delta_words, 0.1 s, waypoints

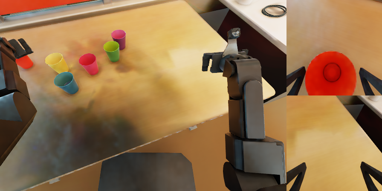R 299 374 385, 9 54 84, 99 -14 -2, 99. L -600 434 467, -44 71 55, 77 -1 64, 98. Base. Camera 508, 0 87 49, 100 0 0

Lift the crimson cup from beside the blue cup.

R down 1 tipnear 1 L right 6 up 17 near 2 tipnear 1 tipleft 1 open 2 B500500500
